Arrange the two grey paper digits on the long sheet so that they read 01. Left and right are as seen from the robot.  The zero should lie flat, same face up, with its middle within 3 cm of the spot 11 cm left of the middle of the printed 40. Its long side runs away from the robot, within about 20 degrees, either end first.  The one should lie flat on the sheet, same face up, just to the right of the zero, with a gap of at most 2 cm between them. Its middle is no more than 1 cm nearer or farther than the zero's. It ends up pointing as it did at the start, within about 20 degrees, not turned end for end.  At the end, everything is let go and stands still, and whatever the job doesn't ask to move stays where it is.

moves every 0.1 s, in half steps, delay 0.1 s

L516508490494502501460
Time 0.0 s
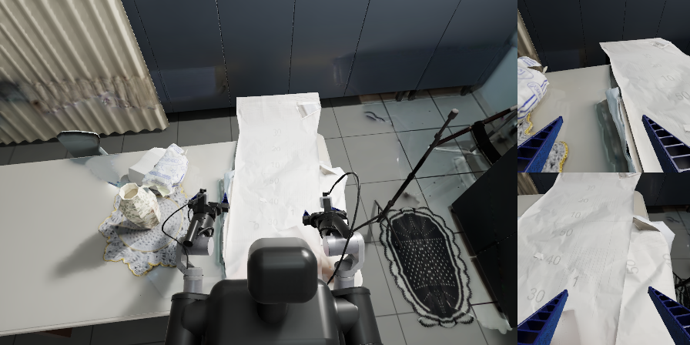C557 R551795399484558580599503517104e564790295 L443795420512526596599499488104e435791290

L529514480489506504460
L559524460481512505460e481498489
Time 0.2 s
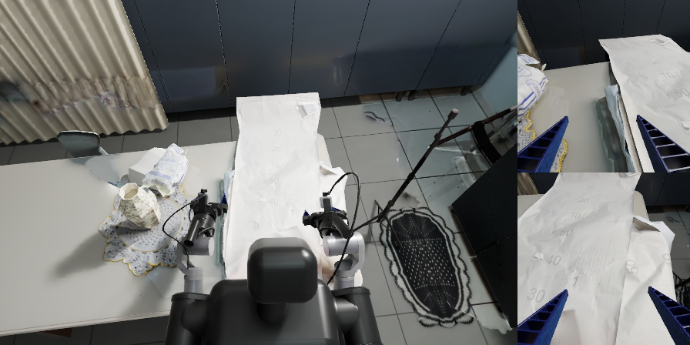C557 R551795399484558580599503517104e564790295 L445797418514530594599500486070e434791289

L575536445474514508467e477496492
L593540433470518512480
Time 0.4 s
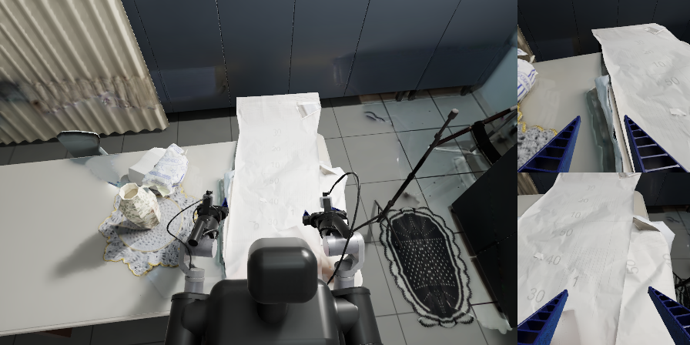C557 R551795399484558580599503517104e564790295 L453801413517540590598501481045e433791289

L602542428466520511493
L604538429466520509500e496496528
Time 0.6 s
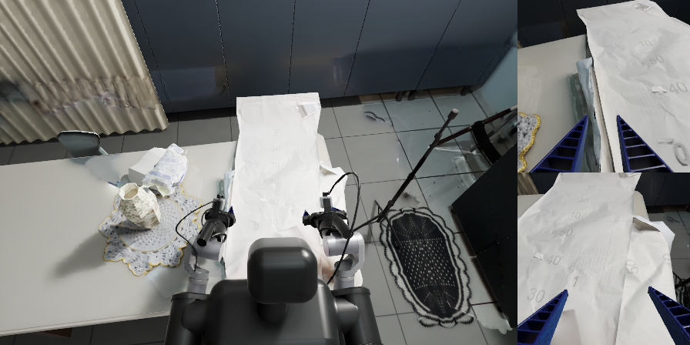C557 R551795399484558580599503517104e564790295 L463806405521553582597503474038e433791289

L602538430468518509500e488494539
L588536442472518512500
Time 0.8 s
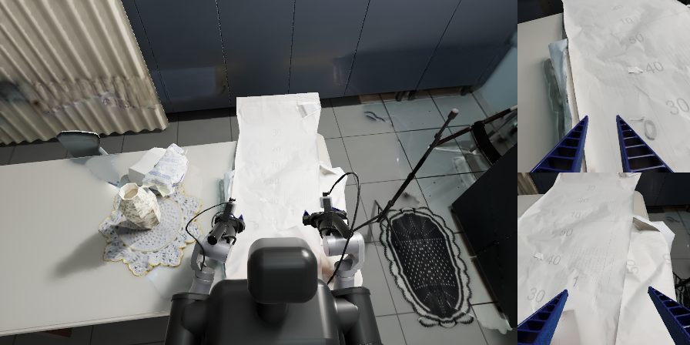C557 R551795399484558580599503517104e564790295 L473811397523563574595502468038e434790293

L580534451474516508500
L557530472485508506500
